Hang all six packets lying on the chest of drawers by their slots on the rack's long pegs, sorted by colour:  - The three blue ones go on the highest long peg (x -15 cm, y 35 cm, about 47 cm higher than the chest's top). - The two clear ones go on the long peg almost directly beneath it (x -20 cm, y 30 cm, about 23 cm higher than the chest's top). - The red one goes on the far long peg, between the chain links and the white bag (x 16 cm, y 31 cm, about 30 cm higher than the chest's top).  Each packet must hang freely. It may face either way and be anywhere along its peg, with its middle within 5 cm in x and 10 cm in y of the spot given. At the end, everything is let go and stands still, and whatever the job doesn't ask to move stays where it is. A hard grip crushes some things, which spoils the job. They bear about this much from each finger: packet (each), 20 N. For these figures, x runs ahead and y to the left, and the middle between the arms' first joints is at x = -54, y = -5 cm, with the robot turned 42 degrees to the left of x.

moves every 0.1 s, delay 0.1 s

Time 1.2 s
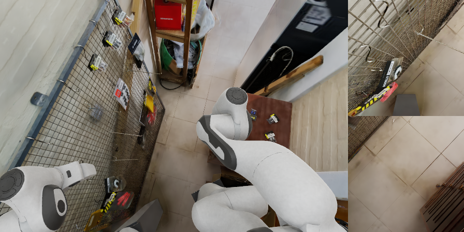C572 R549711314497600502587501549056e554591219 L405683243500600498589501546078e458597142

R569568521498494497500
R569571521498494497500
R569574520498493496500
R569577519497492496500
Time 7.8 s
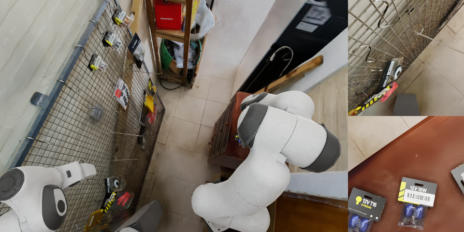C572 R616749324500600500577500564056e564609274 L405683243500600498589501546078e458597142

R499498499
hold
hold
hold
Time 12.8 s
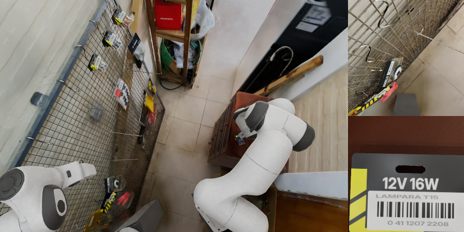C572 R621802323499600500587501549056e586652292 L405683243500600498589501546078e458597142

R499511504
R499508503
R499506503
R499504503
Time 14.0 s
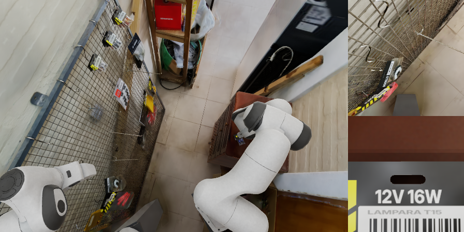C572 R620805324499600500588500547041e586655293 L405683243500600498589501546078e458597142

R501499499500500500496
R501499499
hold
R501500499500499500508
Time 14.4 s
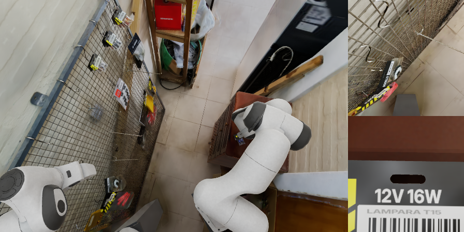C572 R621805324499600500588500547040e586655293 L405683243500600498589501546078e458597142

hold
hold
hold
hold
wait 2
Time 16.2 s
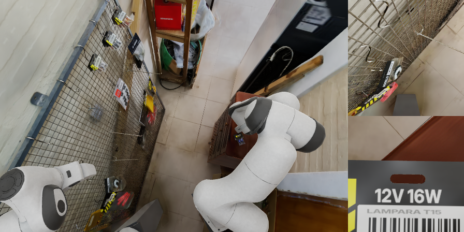C572 R603777331496600507581499559040e577629285 L405683243500600498589501546078e458597142

R422429496505480507500
R426430496506480507500
R428431495505480507500
R429431494505479508500
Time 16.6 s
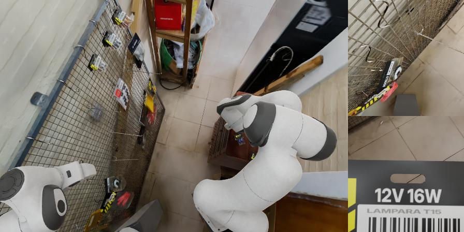C572 R580759334488598513569499573040e569613275 L405683243500600498589501546078e458597142

R430432493504479508500
R430434492504480509500
R429436489505482509500
R429438487505482510500
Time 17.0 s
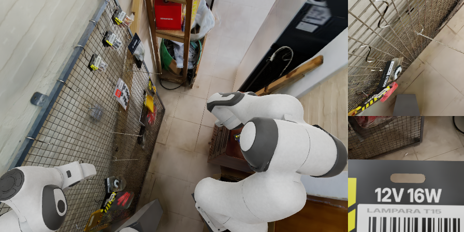C572 R561743336478596515555500584040e562603265 L405683243500600498589501546078e458597142

R428440483505483511500
R428442480505484512500
R428444476506486513500
R427446474507487514500
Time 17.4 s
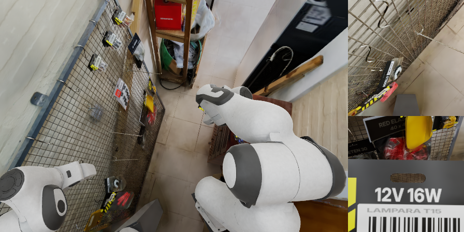C572 R535724335461591515540501592040e547594249 L405683243500600498589501546078e458597142

R425448470507488515500
R423449468508489516500
R422451465508490517500
R422452463508491518500
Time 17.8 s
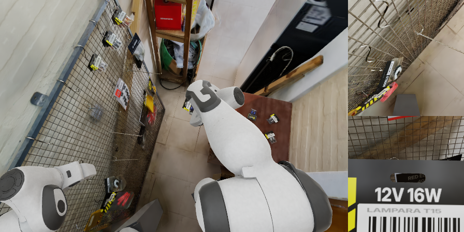C572 R515712330446583515531502595040e535591235 L405683243500600498589501546078e458597142

R422453463508492519500
R422454464508492520500
R423461469508493520500
R424467475507494519500
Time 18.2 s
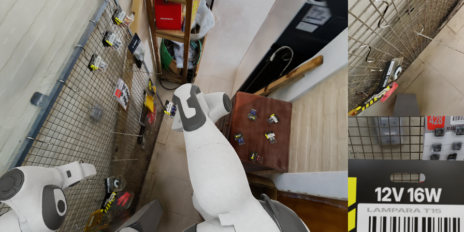C572 R488698320429569515523502597040e527592219 L405683243500600498589501546078e458597142

R429478483506496517500
R432487490505497515500
R446493497504497512500
R458497501503498509500
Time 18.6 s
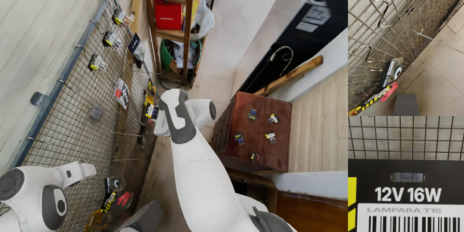C572 R469692316420558516520501598040e527592215 L405683243500600498589501546078e458597142

R473499503502499507500
R483500503502499505500
R488499502502500504500
R490499501502500503500
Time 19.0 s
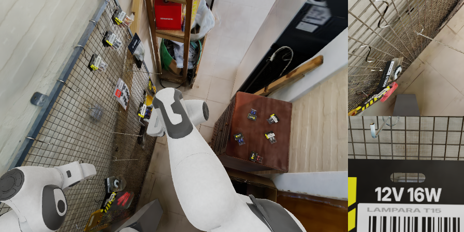C572 R465693316418555515519502598040e528592219 L405683243500600498589501546078e458597142

R491498500502500503500
R491497499503499502500
R492498498
R495499499
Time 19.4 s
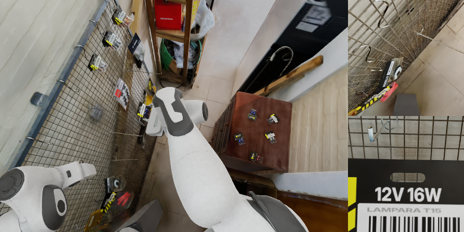C572 R464692317417553516519501598040e528592220 L405683243500600498589501546078e458597142

R497499499
hold
hold
hold
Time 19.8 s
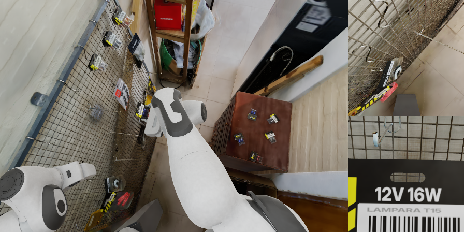C572 R462692316417553516519499598040e528592220 L405683243500600498589501546078e458597142

hold
R499499499499500498500
R498498499498500495500
R494496496496500487500
R491493493494500479500
R486487490493501470500
R484482488492501464500
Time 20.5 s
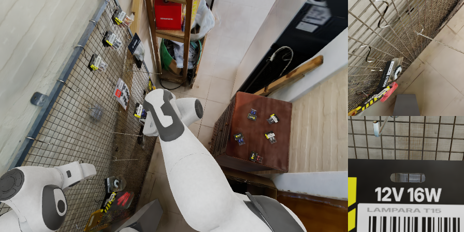C572 R460692315427567512517500599040e527592217 L405683243500600498589501546078e458597142

R485481488493502464500
R489482489494504467500
R498489493496505474500
R505495497496505481500
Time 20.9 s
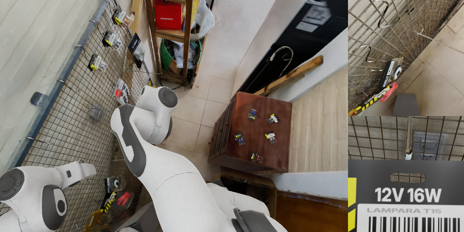C572 R453686311452587508515499599040e524593211 L405683243500600498589501546078e458597142

R511499500496504487500
R513501501497504492500
R512502501497504494500
R511502500497503495500
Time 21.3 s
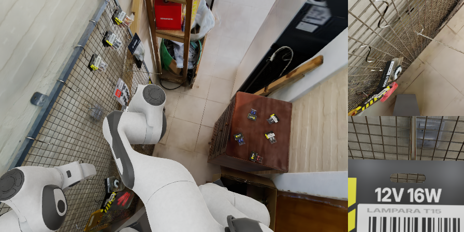C572 R453685311458590508516498599040e522594209 L405683243500600498589501546078e458597142

R510502499497503495500
R510502499497503495500
R508501500498503496500
R505500500499502498500
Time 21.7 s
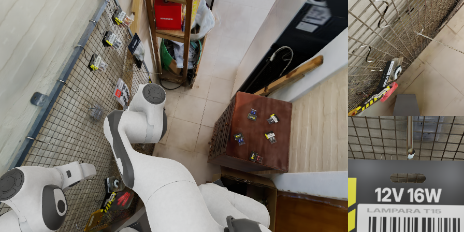C572 R455686311461592507518500598040e521595209 L405683243500600498589501546078e458597142

R502500499
hold
hold
hold
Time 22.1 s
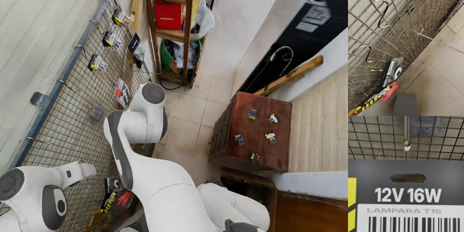C572 R455686311462592507519500598040e520595208 L405683243500600498589501546078e458597142

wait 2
R499500501
R497499501500500499500
R494499502
R491498503
R489499504
R488500504
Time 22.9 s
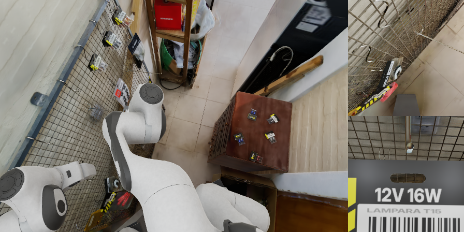C572 R454686311463593507519500598040e520595208 L405683243500600498589501546078e458597142

R488502505
R489503505
R491502506
R493501506
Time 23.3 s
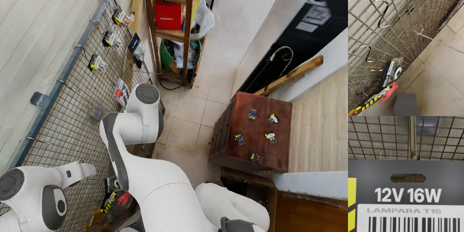C572 R452687311464593507519500598040e519595209 L405683243500600498589501546078e458597142

R494500506
R495500505
R495500505
R496500504
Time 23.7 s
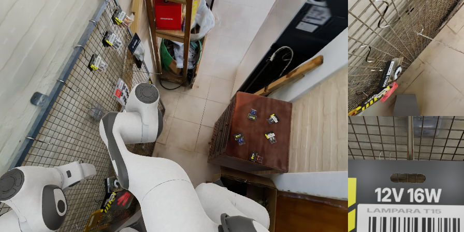C572 R452687312464593507519500598040e520595210 L405683243500600498589501546078e458597142

R497500503
R498500501
hold
hold
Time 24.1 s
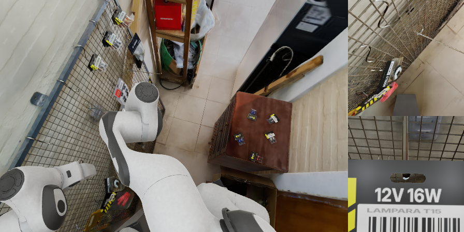C572 R451687312462592507519500598040e520594212 L405683243500600498589501546078e458597142

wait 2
R500500500
R499501500
R498502500
R498502501
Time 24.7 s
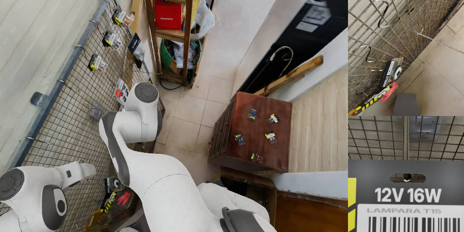C572 R450687312462592507519500598040e520594212 L405683243500600498589501546078e458597142

R498503501
R498503502
R498503502
R497502502
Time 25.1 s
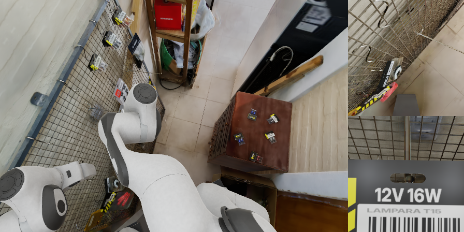C572 R450688312463593508519499598040e520594213 L405683243500600498589501546078e458597142

R497503501
R498503501
R499505501
R499505501
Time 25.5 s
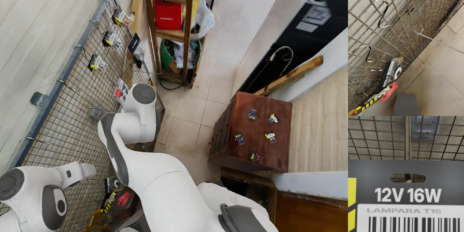C572 R449688312463593508519499598040e520594214 L405683243500600498589501546078e458597142

R499507501500500502500
R500507501500500503500
R499509501500500507500
R499511500501499510500
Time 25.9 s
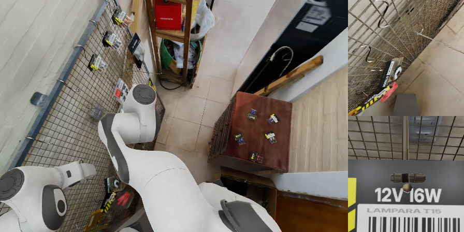C572 R448689313461592509520499598040e521594216 L405683243500600498589501546078e458597142

R497513498502499515500
R496513497503498517500
R495513497504498519500
R494513498504498520500
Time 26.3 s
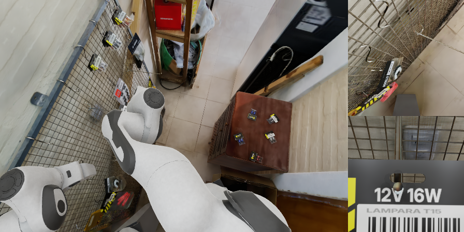C572 R447691314450586511521500598040e523593220 L405683243500600498589501546078e458597142

R492512498504497521500
R491512499505497522500
R490511500505498522500
R489510502506498521500
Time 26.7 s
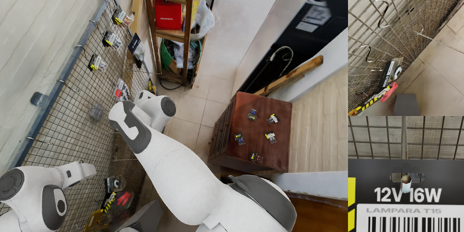C572 R445694313432572513520501598040e526592227 L405683243500600498589501546078e458597142

R491506503504498515500
R493503502503498510500
R495500502502498506500
R496500500502498504500
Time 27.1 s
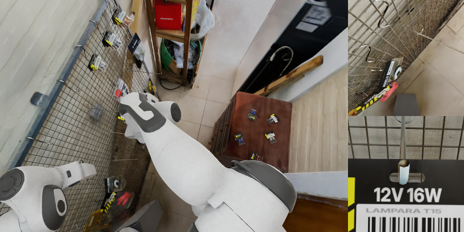C572 R443696314424563515520501598040e528592233 L405683243500600498589501546078e458597142

R497499499502498503500
R497499499502499503500
R498499499
hold
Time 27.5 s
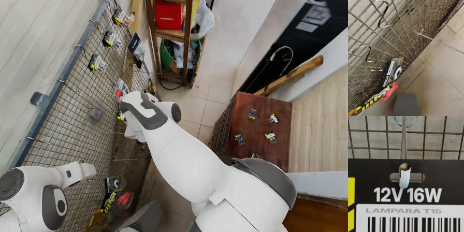C572 R442696314422561516520500598040e528592234 L405683243500600498589501546078e458597142

hold
hold
hold
hold
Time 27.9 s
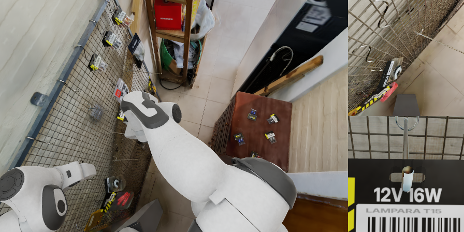C572 R442696314421560515519500598040e529592234 L405683243500600498589501546078e458597142

hold
R497502500501500505500
R493504501502500510500
R490506503503500514500
R487506504503499517500
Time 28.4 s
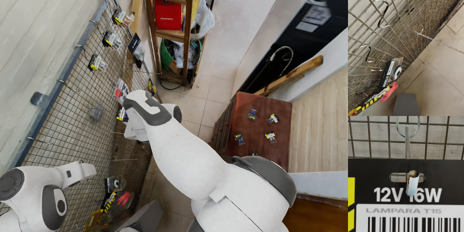C572 R441696314418555517520500598040e529592236 L405683243500600498589501546078e458597142

R485506506503499516500
R485506507503499515500
R483506508502500514500
R481505508502500513500
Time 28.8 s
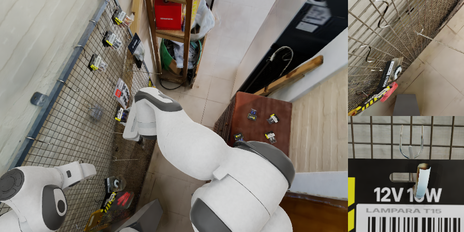C572 R436697314409539518519499598040e531594245 L405683243500600498589501546078e458597142

R479505508502500511500
R478505508502500510500
R478505507501500507500
R478504507500500504500
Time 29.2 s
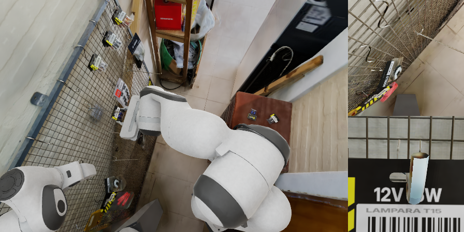C572 R432698316406530519520499598040e532596253 L405683243500600498589501546078e458597142

R479504506
R480503506
R483503505
R484503505
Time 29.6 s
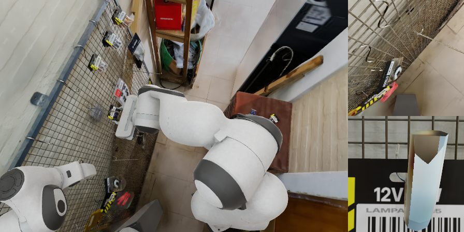C572 R426699317405526519519500598040e532599260 L405683243500600498589501546078e458597142

R489503504
R493502504
R496502503
R498501503
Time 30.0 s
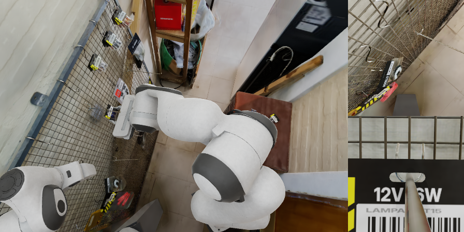C572 R424700317405526519519500598040e532600262 L405683243500600498589501546078e458597142

R498500502
R498500501
R498500501
hold
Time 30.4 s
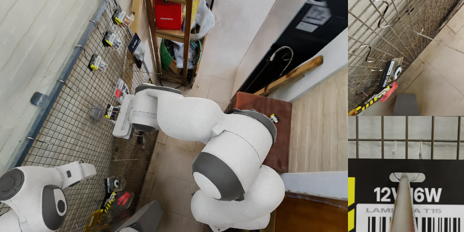C572 R423700318406527519519500598040e532601263 L405683243500600498589501546078e458597142

hold
hold
hold
hold
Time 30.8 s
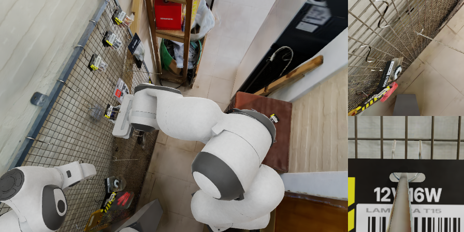C572 R423700318406527519520500598040e532601263 L405683243500600498589501546078e458597142

hold
R500499499500499500516
R500499499500499500516
R500499499500499500510
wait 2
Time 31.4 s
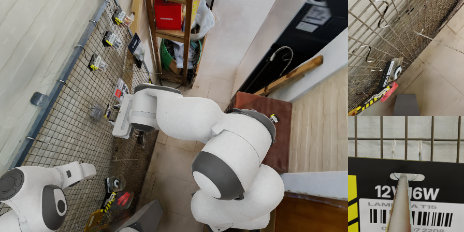C572 R423700318406527519520500598056e532601263 L405683243500600498589501546078e458597142

hold
hold
hold
R507498499
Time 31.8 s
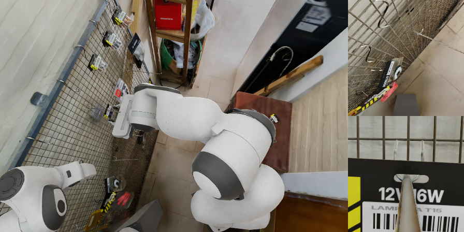C572 R423700318406527518519499598055e532601263 L405683243500600498589501546078e458597142

R514497498
R532493494
R549489489
R567488486499502498500
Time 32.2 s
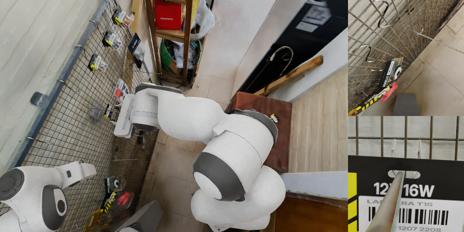C572 R427700318405527518518500598055e532599259 L405683243500600498589501546078e458597142

R579489485499503494500
R587498491497505484500
R592505498495507477500
R593511506493510471500
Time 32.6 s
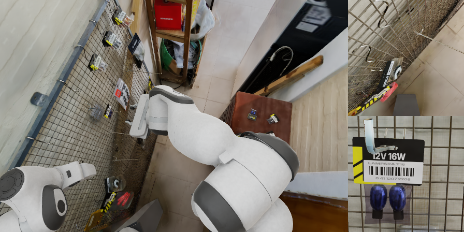C572 R446700318409536519520500598055e533594246 L405683243500600498589501546078e458597142

R592515512491512468500
R590518515490513467500
R589521516489513467500
R588524515487514469500
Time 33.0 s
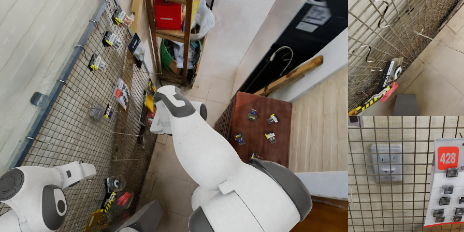C572 R476707324432570523531499595055e532591235 L405683243500600498589501546078e458597142

R587527513486514471500
R586531508486515473500
R585535505486515475500
R584540499486516479500
